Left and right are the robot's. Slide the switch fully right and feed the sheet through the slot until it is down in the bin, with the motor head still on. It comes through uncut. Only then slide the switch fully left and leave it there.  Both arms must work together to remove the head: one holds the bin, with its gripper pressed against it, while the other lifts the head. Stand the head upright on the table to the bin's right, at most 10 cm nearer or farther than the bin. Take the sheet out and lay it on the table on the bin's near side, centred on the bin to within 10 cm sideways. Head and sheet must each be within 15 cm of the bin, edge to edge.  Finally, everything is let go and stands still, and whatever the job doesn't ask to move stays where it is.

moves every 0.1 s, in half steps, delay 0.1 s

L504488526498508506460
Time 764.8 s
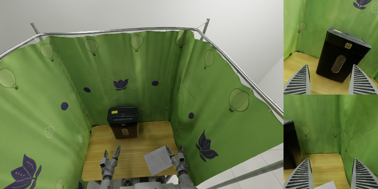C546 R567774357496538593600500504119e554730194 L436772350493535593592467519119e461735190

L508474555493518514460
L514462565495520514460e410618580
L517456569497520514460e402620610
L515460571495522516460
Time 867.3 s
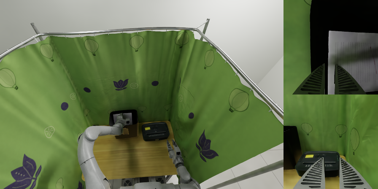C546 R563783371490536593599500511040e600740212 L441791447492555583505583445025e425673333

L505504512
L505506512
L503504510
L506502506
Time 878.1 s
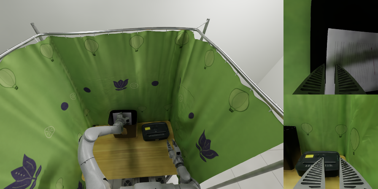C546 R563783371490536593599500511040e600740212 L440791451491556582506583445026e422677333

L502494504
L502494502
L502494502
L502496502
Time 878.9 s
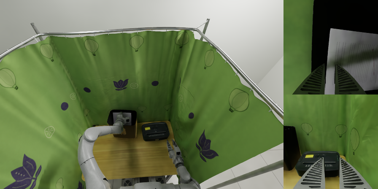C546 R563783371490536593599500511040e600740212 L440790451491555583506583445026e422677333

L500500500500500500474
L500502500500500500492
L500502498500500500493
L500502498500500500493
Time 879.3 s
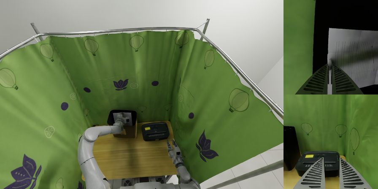C546 R563783371490536593599500511040e600740212 L440790451491555583506584445008e422676333

L500502498500500500493
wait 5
L500492496
L501482492
L501468488
L501462484498500500494
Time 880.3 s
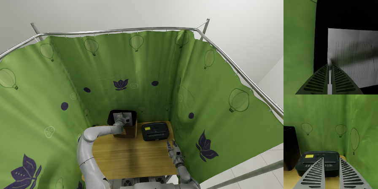C546 R563783371490536593599500511040e600740212 L441787449491555583506583445008e421673331

L502444476492502499494
L504430470488502499493
L504416470488502499493
L504416468488502499493e475432456
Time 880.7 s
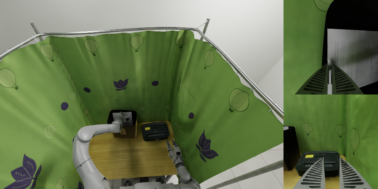C546 R563783371490536593599500511040e600740212 L442776443493561579505579439008e418662326

L504412468488502497493e475436452
L504410468488502499494
L504404466490502499493
L506402464492502499493
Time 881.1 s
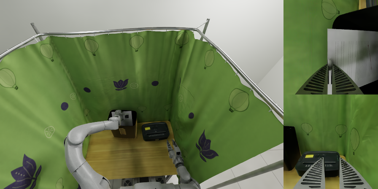C546 R563783371490536593599500511040e600740212 L444760435495569572505573431008e415649317

L505400460492500499493
L507396458492500499493e484448439
L507392454492500499494e482454437
L503392454492500499493
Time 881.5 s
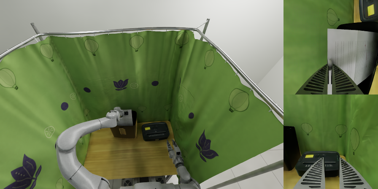C546 R563783371490536593599500511040e600740212 L445742426495574567505567426008e413638305

L505388454494500500493
L507382456496500500493
L507382454496500500494
L507384452494500500493
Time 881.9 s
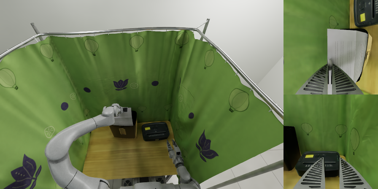C546 R563783371490536593599500511040e600740212 L447721416496578563505563422008e413629293

L509386451494500500493e502472442
L511388451496500500493e502478446
L502426444496498500494
L502450440496500500494
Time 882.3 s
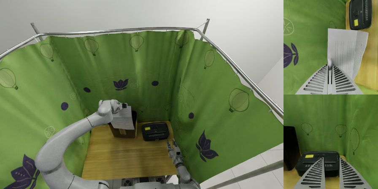C546 R563783371490536593599500511040e600740212 L448702405496581559506559419008e413624282

L504470444
L504488440496500500493
L505504430494500500493
L504506444
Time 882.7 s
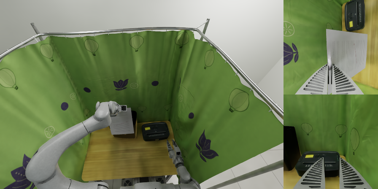C546 R563783371490536593599500511040e600740212 L450700391496583556505556418008e411623273

L502516448494498498494e477512480
L502530440492498497494e473514482
L502530446492500499494
L502544470494500500494
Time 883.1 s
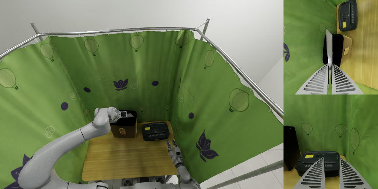C546 R563783371490536593599500511040e600740212 L450704382496585553506553415008e408625271

L501562484494500500494
L501576488492500499494
L500578494490500499494
L498580500490500499494
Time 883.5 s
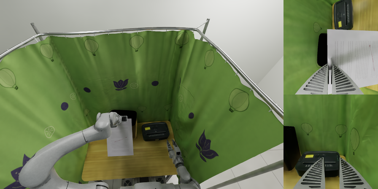C546 R563783371490536593599500511040e600740212 L450716381496587550505550413008e406627274

L498580502492500499494
L500554498494500498494
L500556498492500499494
L502566502492500499494
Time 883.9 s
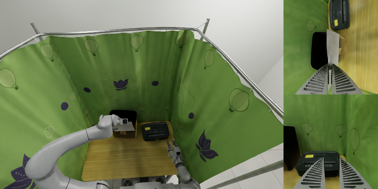C546 R563783371490536593599500511040e600740212 L450728382497589546506547412007e405629281

L502580502492500499494
L502554500494500500494
L502556496492500499494
L502566500492500497494
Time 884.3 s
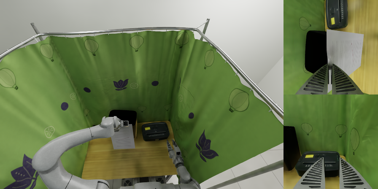C546 R563783371490536593599500511040e600740212 L450740382496590543506543410007e405632287

L502578502492500497494
L504552500
L504554498494500500494
L504566502492500499494
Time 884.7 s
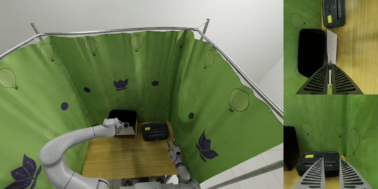C546 R563783371490536593599500511040e600740212 L450752383497592540506540409007e405636294

L504578502490500497494
L504554500494500498494
L502552502496502500494
L504564504494502500494
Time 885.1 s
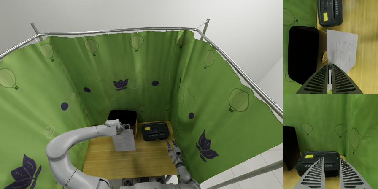C546 R563783371490536593599500511040e600740212 L450764383497593536507536407007e406640301

L502576502492500499494
L502550502
L503548484496502500494
L506556472494502498494e487534519
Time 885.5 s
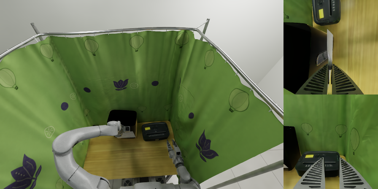C546 R563783371490536593599500511040e600740212 L449775383497594533507533406007e407645307

L507568458490500497494e487540521
L502542476
L503532462
L504534444496500500494
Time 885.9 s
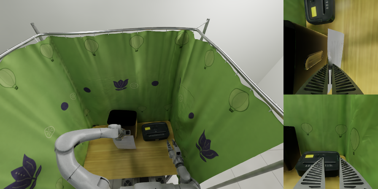C546 R563783371490536593599500511040e600740212 L450784377498596530507530405007e405650310

L505540430492500499494
L501526456
L501530458
L502540446496500500494
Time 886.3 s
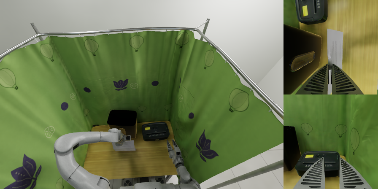C546 R563783371490536593599500511040e600740212 L451790367498596527507527404007e403654310

L505548432492500499494
L501532456
L501534458
L501544450e503518514
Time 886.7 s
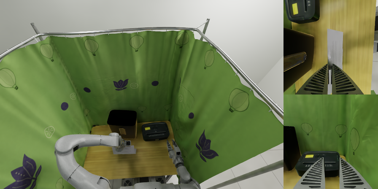C546 R563783371490536593599500511040e600740212 L452797358498597525507525403007e401658311

L502556438494500500494e505522518
L510532465
L509536461
L507546452
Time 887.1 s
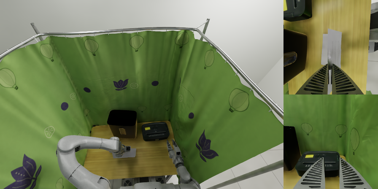C546 R563783371490536593599500511040e600740212 L452805350498597524507524403007e401662314

L506556438
L505538458e511520519
L505542458494500500494e513522521
L508550464
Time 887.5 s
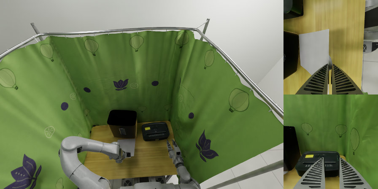C546 R563783371490536593599500511040e600740212 L452814341498597523506523403007e402669318

L507562452
L505544462
L504546468
L504558470
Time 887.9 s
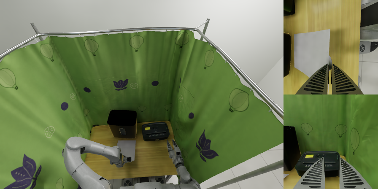C546 R563783371490536593599500511040e600740212 L453824335498598522506522403007e403677321

L507570462
L506546474
L506548476
L505560480
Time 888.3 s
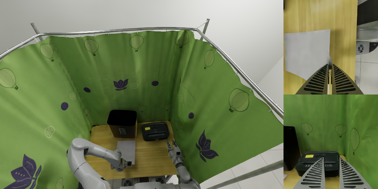C546 R563783371490536593599500511040e600740212 L453834330498598522507522403007e405687324

L504568472
L503550478
L505542486
L504540494
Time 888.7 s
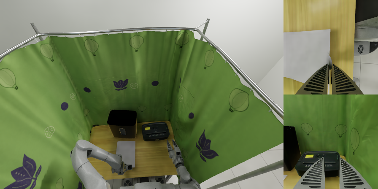C546 R563783371490536593599500511040e600740212 L453845326498598521507521403007e407696326

L504536496e502534498
L502530496e498530496
L499526492
L498522494
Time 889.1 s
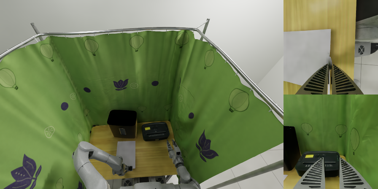C546 R563783371490536593599500511040e600740212 L454851325498598521507521403007e408701326

L502516500
L506514500
L506514500
L506512500
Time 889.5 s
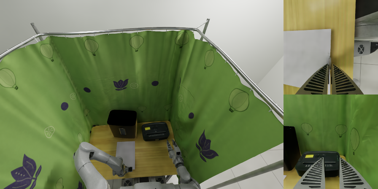C546 R563783371490536593599500511040e600740212 L453854324498598521506521402007e409704326

L504512502
L504508502
L504504500
L504502500
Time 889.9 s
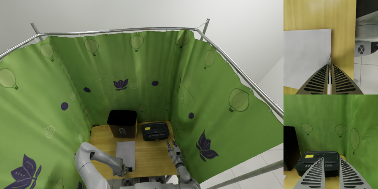C546 R563783371490536593599500511040e600740212 L453855324498598521507521403007e409705326

L504502502
L504502502
L504502500
hold
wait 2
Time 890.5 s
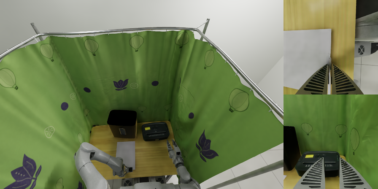C546 R563783371490536593599500511040e600740212 L454855325498598521507521403007e409705326

hold
L500500500498500500530
L500500500498500500530
L500498504502500500522
hold
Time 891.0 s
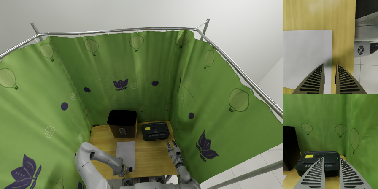C546 R563783371490536593599500511040e600740212 L454855325498598521507521403035e409705326

hold
hold
hold
hold
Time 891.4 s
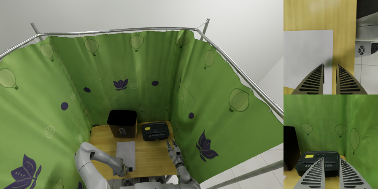C546 R563783371490536593599500511040e600740212 L454855325499598521507521403035e409705326

hold
L496454504
L493406510
L477414537506504500500
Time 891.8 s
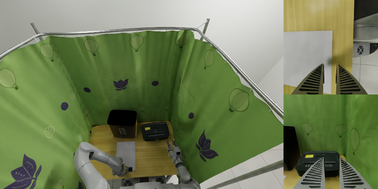C546 R563783371490536593599500511040e600740212 L454847324499598521507521402035e406700325

L462444554510508499500
L458458561512508499500e458444463
L481470545508504499500e474468476
L475480542508504499500
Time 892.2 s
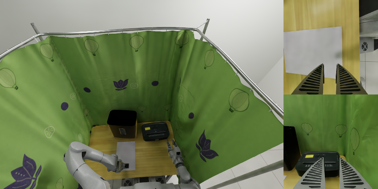C546 R563783371490536593599500511040e600740212 L447838333501597526502526403035e400688320

L460484551510508499500
L457478567512508499500
L472482556510504499500
L472482554510506499500e474482466
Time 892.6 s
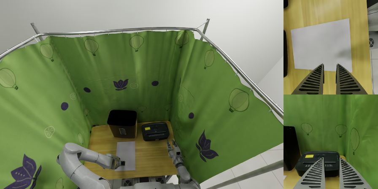C546 R563783371490536593599500511040e600740212 L440836341502595531497531405035e396682315

L462482558512508499500e467482458
L454480563512506497500
L471484548510504497500
L472480554510506499500
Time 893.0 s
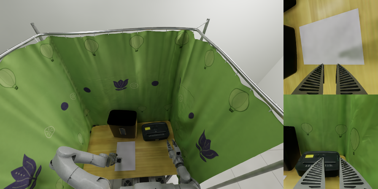C546 R563783371490536593599500511040e600740212 L432834350505593537492537408035e391679308

L462482558510510499500e458506437
L455478569514510499500e433532391
L465486540508500497500
L465488536506500496500
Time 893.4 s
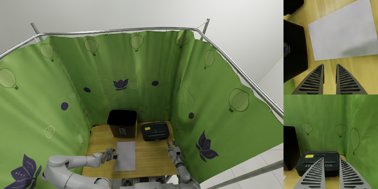C546 R563783371490536593599500511040e600740212 L425831359508590543486543411035e384681296

L460484551510506499500
L452484559512508497500
L467488540508506499500
L469490542508504499500e500498498
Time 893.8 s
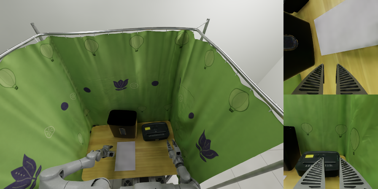C546 R563783371490536593599500511040e600740212 L417829368511587548482549415035e380685286

L466488558510506499500
L457488565510508499500
L474498532504506498500
L482506535504504498500
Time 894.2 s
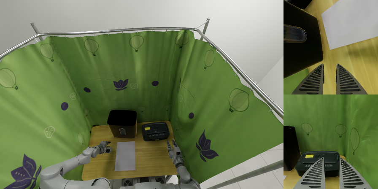C546 R563783371490536593599500511040e600740212 L411826379514584552479554419035e381685288

L480504557508504499500
L476512555506504498500e513514541
L484520553504502498500e517520547
L488530553504500498500
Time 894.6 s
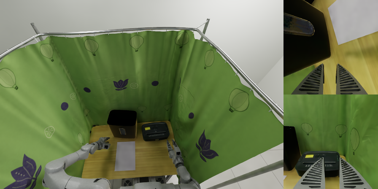C546 R563783371490536593599500511040e600740212 L407826392516580558479560423035e383686296

L493528548504502498500
L497526550504502498500
L496524560504502498500
L498522556504502498500
